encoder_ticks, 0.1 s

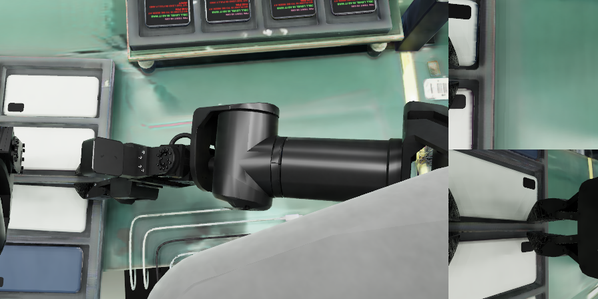R joints -44 -4 93 -75 -38 22 6, 287 273 48, 8 76 -64, 99 -10 -1, 12. L joints -37 69 -81 -117 153 -53 60, 301 395 48, 2 25 -97, 99 -11 -1, 12. Camera 150 46 929, 19 -1 -98, -8 -100 0
1546,2000,3103,1194,1618,2303,2111,12,1628,2830,1122,721,3791,1442,2729,12

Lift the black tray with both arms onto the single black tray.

1540,1995,3101,1175,1612,2316,2106,26,1623,2839,1124,710,3789,1442,2738,26
